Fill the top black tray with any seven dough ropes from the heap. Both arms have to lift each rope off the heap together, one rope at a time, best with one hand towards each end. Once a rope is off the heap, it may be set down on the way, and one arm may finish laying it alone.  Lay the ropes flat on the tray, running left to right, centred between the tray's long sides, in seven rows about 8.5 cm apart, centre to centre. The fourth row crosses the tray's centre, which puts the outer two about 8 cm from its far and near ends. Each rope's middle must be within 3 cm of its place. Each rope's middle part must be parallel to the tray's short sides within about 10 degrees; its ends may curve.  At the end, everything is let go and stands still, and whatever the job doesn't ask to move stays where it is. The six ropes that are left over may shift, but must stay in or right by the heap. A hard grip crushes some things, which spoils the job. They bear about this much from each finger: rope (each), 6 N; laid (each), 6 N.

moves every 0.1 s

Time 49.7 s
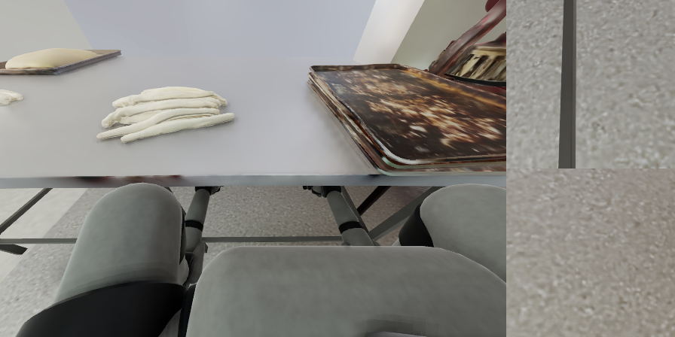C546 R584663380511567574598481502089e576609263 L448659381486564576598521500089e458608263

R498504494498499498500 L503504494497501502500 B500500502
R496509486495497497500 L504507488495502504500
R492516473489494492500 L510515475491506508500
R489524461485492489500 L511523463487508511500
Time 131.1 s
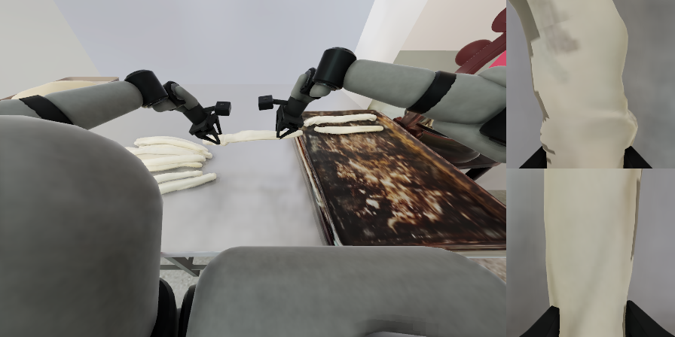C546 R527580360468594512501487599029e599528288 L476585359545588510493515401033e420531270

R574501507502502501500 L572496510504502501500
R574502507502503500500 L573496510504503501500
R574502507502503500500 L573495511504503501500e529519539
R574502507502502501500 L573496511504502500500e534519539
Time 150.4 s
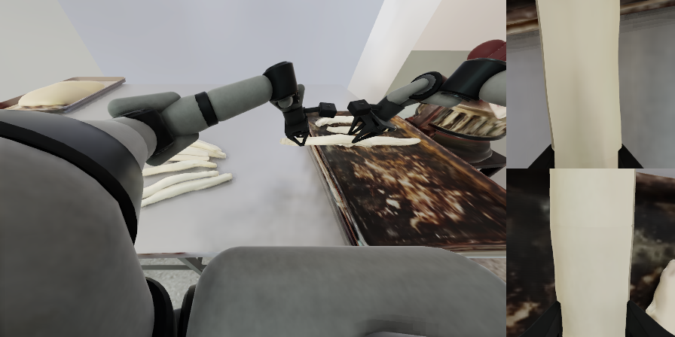C546 R585579354466593513487482597030e618520258 L545583353543590506487513402027e454541301

R573504500501502501500 L576496502503502500500
R573508498 L576496500502502500500
R570512497499503501500 L573500499502502500500
R566511500 L571502499502502500500
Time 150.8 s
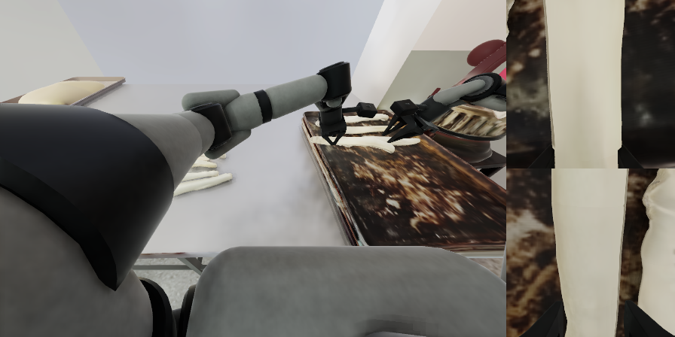C546 R619579354466592517491479597029e620524258 L575584355542591508487515402027e483540305

R553518500 L563508498502503500500
R542526500499500501500 L558510495502503500500
R529532499 L543515495
R521531498 L533518494
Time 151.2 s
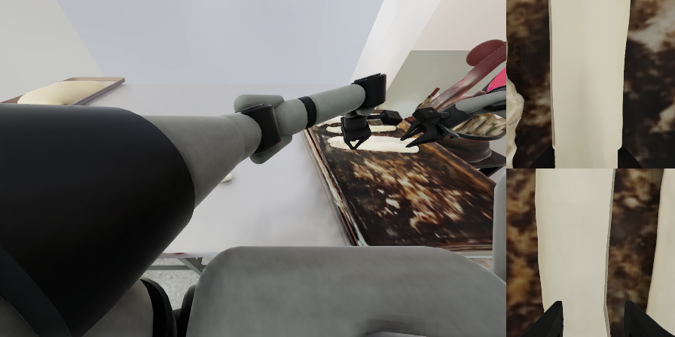C546 R636584355465592518492478597029e621531263 L593588356540591510485517403027e502540302

R509526499 L520516496
R503523499 L512514497
R500516499 L507507497
R500512499 L507503497
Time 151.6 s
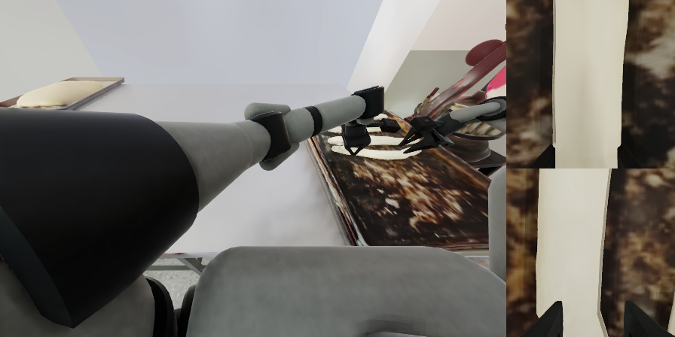C546 R638591355465592517491479597029e620536267 L596595356541591509486516402027e506542301

R500508499499500500515 L505501498501501499516
R500507499499500500515 L506498497501502499516
R500506499499500500509 L504499498500501499510
R500506498 L503499498
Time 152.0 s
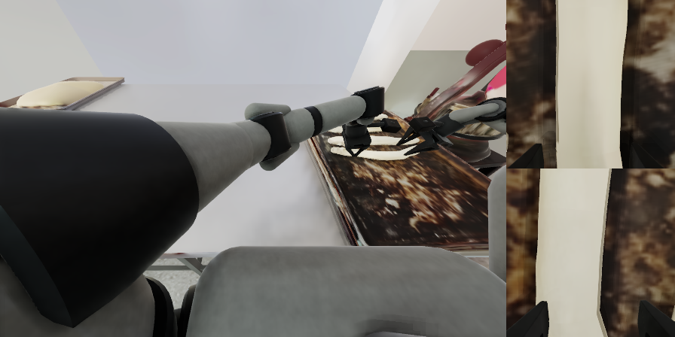C546 R638592355464592517492479597043e620537267 L597595356541591509485517403041e506542301

R500505498 L503500498
R500505498 L503500498
R500505498 L502499498
R500504499 L502499499
hold
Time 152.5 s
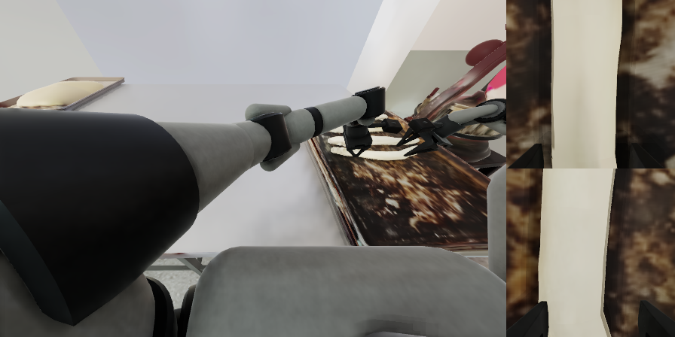C546 R638593354465592517492479597043e620537267 L597595355542590509485517403041e506542301

hold
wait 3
R499493499 L500493500
R500487499 L500486499
R495476498 L493477498
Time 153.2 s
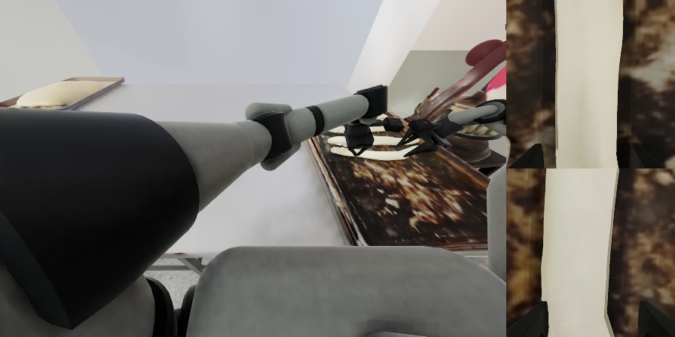C546 R638593354464592516492480598043e620537267 L598593355542590510485518403041e506542301

R489466497 L488468497500500501500
R477460500501500501500 L468471501499499503500
R468464500500502501500 L453476503499499505500
R451478502499502502500 L434487507499498506500
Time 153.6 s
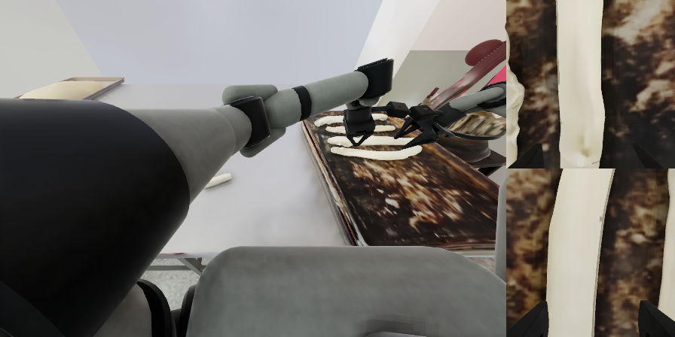C546 R629583353463592515492481598043e621529261 L590581353541591509482517403041e497537303

R441485503499502502500 L423495509499497507500
R436489504499501502500 L417500509498497507500
R436490504499501503500 L416501509498497506500
R437490504499502502500 L418500507498497505500
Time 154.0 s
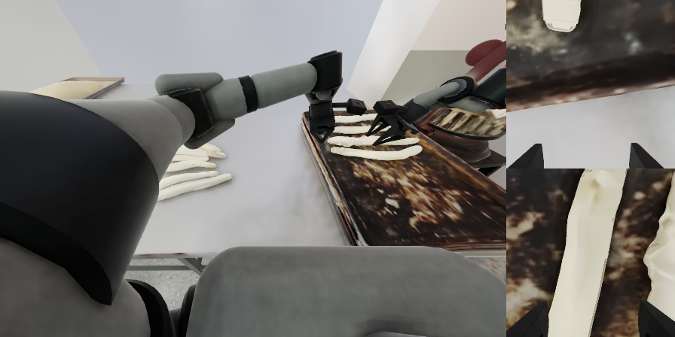C546 R601581355460591513495484599043e620524258 L557579355533594509483515403041e470533304

R434492504499502502500 L420500506498498505500
R430493504499501502500 L422501505498498504500
R430493504498501502500 L422500505499497504500
R431493504 L423500504498496503500
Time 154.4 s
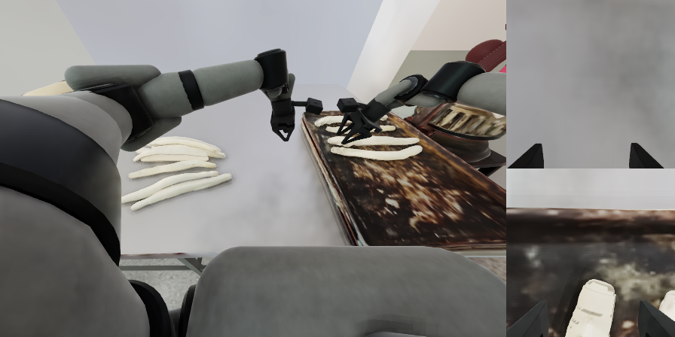C546 R578581356459591511499487599043e618524262 L531579357528596509484514402041e450530298

R430493504499500501500 L424500503498496502500
R430494503498501501500 L425500503498496500500
R431494503498501500500 L425501502498495500500
R430494503499500499500 L426501502498495499500
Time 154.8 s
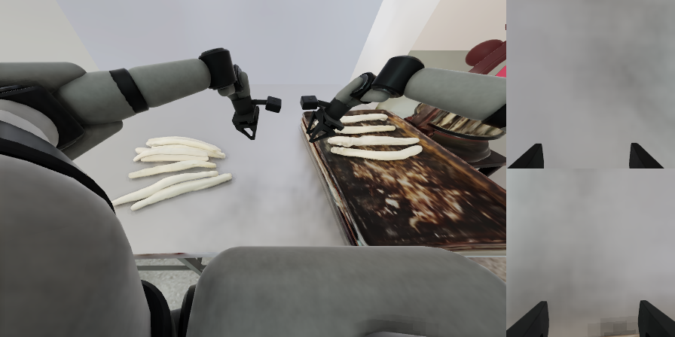C546 R548581358459591509502491600043e611528276 L499579359527596510488513402041e432527284

R430494503499499499500 L428500501498495498500
R429494502498499498500 L429500501498495498500
R431494504498501498500 L429501501497494497500
R431494504499501498500e454509538 L430501502497494496500
